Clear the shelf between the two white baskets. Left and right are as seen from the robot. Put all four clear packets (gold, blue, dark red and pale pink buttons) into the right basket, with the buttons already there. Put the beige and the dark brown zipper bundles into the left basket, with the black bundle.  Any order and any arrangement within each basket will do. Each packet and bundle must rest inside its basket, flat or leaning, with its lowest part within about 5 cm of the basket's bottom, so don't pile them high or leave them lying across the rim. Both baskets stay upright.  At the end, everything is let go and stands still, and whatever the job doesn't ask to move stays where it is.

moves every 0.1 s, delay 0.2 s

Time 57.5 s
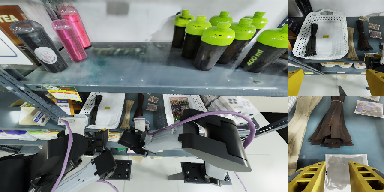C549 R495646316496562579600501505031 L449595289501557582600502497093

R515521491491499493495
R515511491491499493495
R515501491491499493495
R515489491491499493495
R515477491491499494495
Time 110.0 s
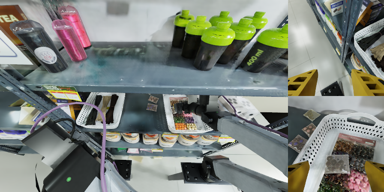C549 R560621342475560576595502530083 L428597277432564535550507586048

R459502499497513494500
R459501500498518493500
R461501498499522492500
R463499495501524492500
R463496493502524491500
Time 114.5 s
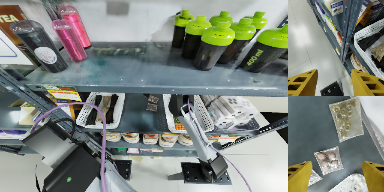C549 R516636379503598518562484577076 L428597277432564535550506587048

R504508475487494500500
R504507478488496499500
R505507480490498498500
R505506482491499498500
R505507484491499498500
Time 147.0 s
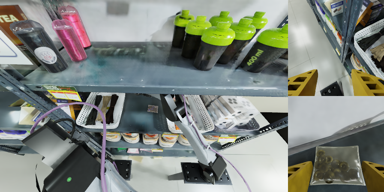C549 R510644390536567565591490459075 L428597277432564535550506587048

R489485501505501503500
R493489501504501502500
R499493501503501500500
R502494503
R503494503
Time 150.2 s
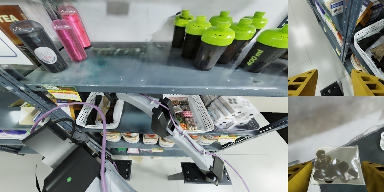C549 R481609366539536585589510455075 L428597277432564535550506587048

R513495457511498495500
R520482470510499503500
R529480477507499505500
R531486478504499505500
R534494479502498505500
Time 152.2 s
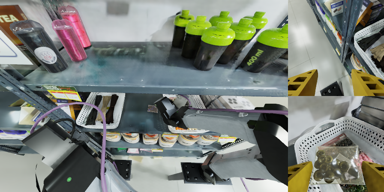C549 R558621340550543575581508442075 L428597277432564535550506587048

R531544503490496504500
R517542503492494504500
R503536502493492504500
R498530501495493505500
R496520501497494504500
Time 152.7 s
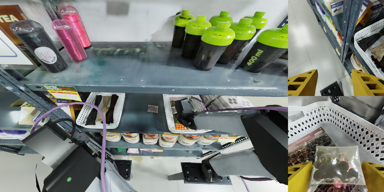C549 R577635340552554567578502437075 L428597277432564535550506587048

R497516499497496503500
R499514497496497502500
R500514495496498502500
R501514495496498501500
R501514495496498501500
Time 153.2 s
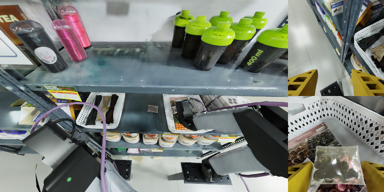C549 R576638342548555568580505440075 L428597277432564535550506587048

R501512495496498501500
R500508496
R499503499
hold
hold
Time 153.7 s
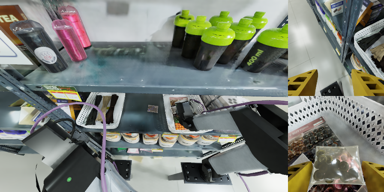C549 R576641341546558567581504442075 L428597277432564535550506587048

hold
hold
R500501499500500499514
R500501499500500499513
R500500499500500500507
hold
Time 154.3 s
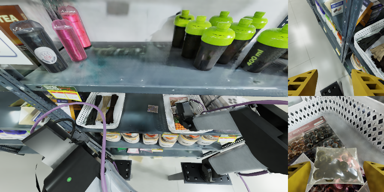C549 R576641341545558567581504442084 L428597277432564535550506587048

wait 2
R498481500502498498500
R497464500503496497500
R473453502503486496460
R449451504501478496460
R427461506499471496460
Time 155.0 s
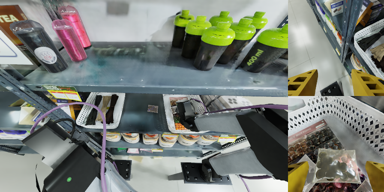C549 R575637340544556570583505444077 L428597277432564535550506587048

R420470505497470496472
R419478502497471496482
R418481500498471496500
R420494499497473497500
R422506497495474497500
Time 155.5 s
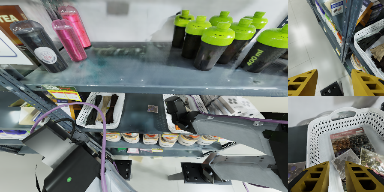C549 R547624342518553583597502478020 L428597277432564535550506587048

R436513497495479498500
R447513498497483500500
R465502502500489502500
R475492505502494504500
R481485508504496505500
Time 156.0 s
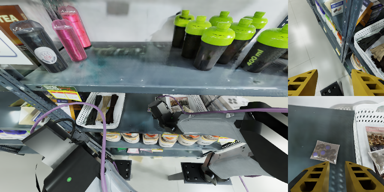C549 R524631339499561580600494506020 L428597277432564535550506587048

R483484508504497505500
R484486507504497505500
R485487506503498505500
R487488505503498504500
R492493503502499503500
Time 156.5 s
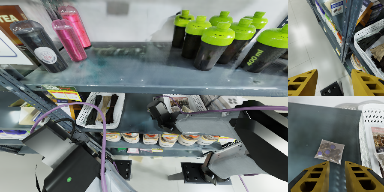C549 R522631340495560580599496509020 L428597277432564535550506587048

R497498501
hold
hold
hold
R496509506500501499480
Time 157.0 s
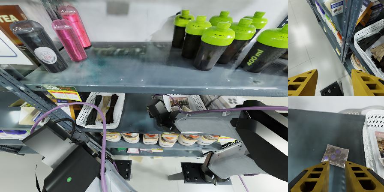C549 R519628341492558581599499510020 L428597277432564535550506587048

R491516512500501499480
R493529517500502499495
R498534519
R502528515501501502500
R504519512502500503500
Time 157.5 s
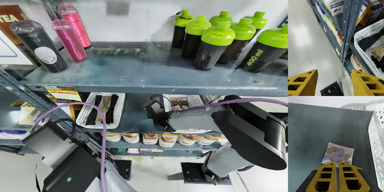C549 R516636343494560580599496510000 L428597277432564535550506587048

R506511508503500503500
R507512504
R510517500
R512519498
R512518498
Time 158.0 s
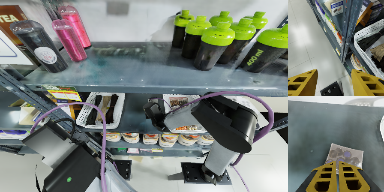C549 R514642347491557581599500512000 L428597277432564535550506587048

R512517498
R512514495
R513512492498502498500
R512511485497502497500
R511511479497502497500
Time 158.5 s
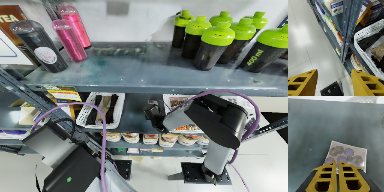C549 R514645347490556582599501512000 L428597277432564535550506587048

R511511472497502497500
R510510467497502497500
R511510465496502497500
R512510467496503497500
R515510473496504496500
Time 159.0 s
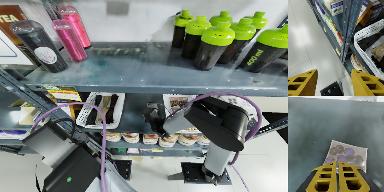C549 R513646343489555583599501513000 L428597277432564535550506587048

R517510478495504496500
R520499484495504495500
R521488487495504494500
R507486490496503495540
R492488492497503497540
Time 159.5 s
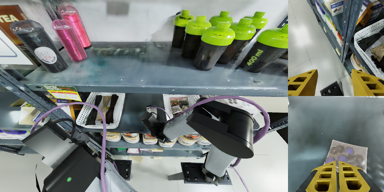C549 R511645336488556582599502513000 L428597277432564535550506587048

R483490495497506497540
R485488497497510497540
R503489497495515494540
R520490496493519492525
R539489494492521491510
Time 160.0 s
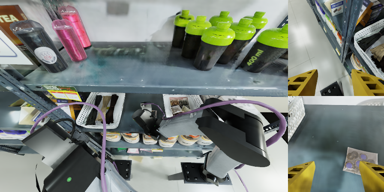C549 R501635335486556582599506512075 L428597277432564535550506587048

R549484492492522491500
R551482491493521491500
R548477492495519493500
R539482495497514494500
R534489496498511494500
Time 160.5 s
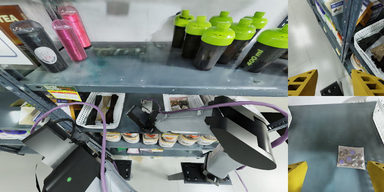C549 R505630334503563578600503494092 L428597277432564535550506587048

R528493498499508494500
R523493499500507495500
R521491501501506496500
R520490501502506496500
R517491501502505497500
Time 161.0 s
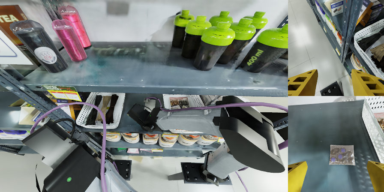C549 R510629332509565575599500487092 L428597277432564535550506587048

R512494500501503497500
R507499499
R504501499
hold
hold
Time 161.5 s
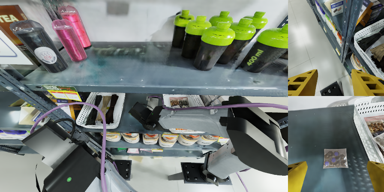C549 R514626333514563576598499483092 L428597277432564535550506587048

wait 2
R489515507500498500500
R480530513501497499500
R489546517500498497500
R502557519499498496500
R509546515
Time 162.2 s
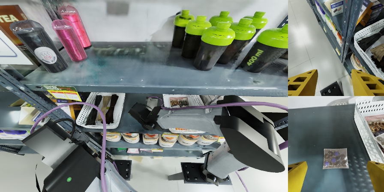C549 R513630334515563576598497483092 L428597277432564535550506587048

R509537508500497501500
R499531502500495502500
R494530500499495502500
R494532499498495501500
R496534497497496500500
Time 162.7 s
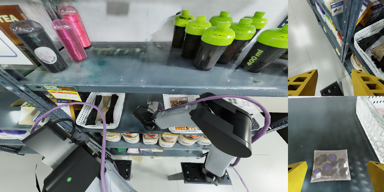C549 R517641339518562577598495481092 L428597277432564535550506587048

R498533496497496500500
R498531496497496499500
R499526496497497499500
R499521496497497499500
R500519495497497499500
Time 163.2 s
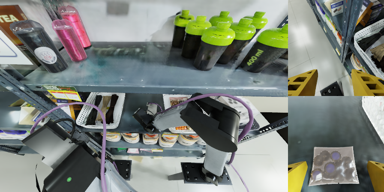C549 R516647340516561577598497482092 L428597277432564535550506587048

R500519495497497499500
R501519495497497499500
R501519494496497498500
R502518493496497498500
R503518493495497497500
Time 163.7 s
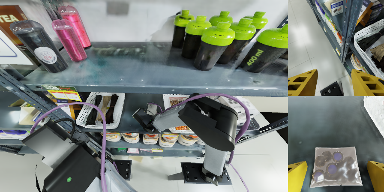C549 R515647340515561578598499482092 L428597277432564535550506587048

R504517492494497496500
R505517491494497496500
R505517491493497496500
R505517491493498496500
R505517491493498496500
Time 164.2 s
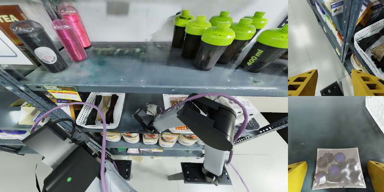C549 R514648341514559579599500483092 L428597277432564535550506587048

R505517491493498496500
R505516491494498496495
R505516492494498496495
R505516491494498496495
R505515491494498496495
R505515491494498496495
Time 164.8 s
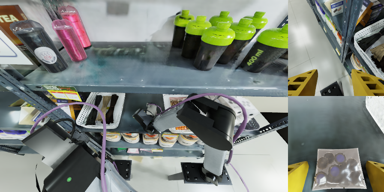C549 R514648341513559580599500483088 L428597277432564535550506587048

R506515491493498496495
R506515491493498496495
R506515491494499496495
R506515491494499496495
R506515491493499496495
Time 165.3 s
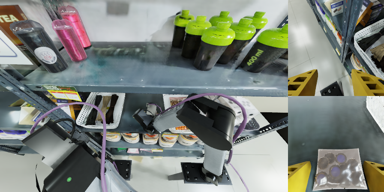C549 R514648341513559580599500484079 L428597277432564535550506587048

R506515491493499496495
R506515491493499496495
R506515490493499496495
R506515490493499496495
R506515490493499496495
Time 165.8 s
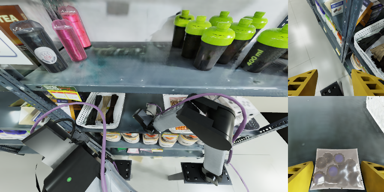C549 R514648341513558580599500483072 L428597277432564535550506587048

R506515491493499496495
R505505491493498497508
R505494492493498498500
R504482493494499499500
R503469494494499500500
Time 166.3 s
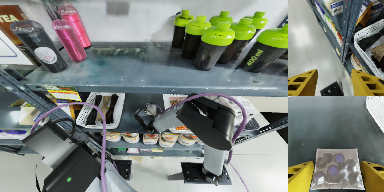C549 R514648341513559580599500483071 L428597277432564535550506587048

R502471496496499500500
R499473500
R496474505503501503500
R494474507504501504500
R494474508504501504500
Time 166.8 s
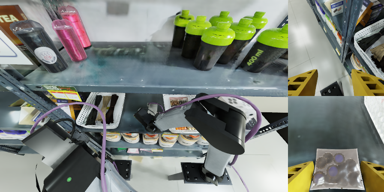C549 R516647338514566574599495486071 L428597277432564535550506587048

R494474508504501504500
R494476508505502505500
R494480508505502505500
R497488505504501503500
R500495503
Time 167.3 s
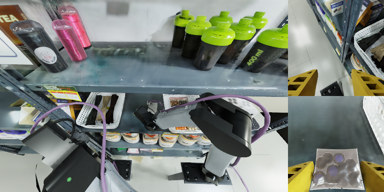C549 R515643338513566574599496486071 L428597277432564535550506587048

R501498502
R501499502
R501499501
hold
hold
hold
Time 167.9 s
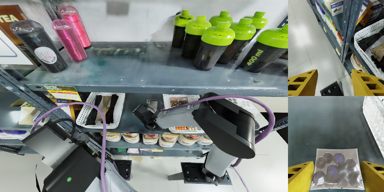C549 R515641339512564575599498486071 L428597277432564535550506587048

hold
hold
hold
hold
hold
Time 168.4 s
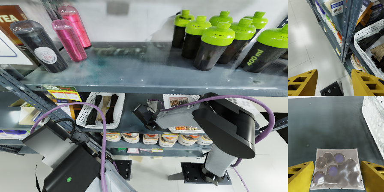C549 R515640339512564576599498486071 L428597277432564535550506587048

R501502499
R501502499
R498482499500496500500
R495462499501492501500
R507449498501489502500
R520447496498487502500
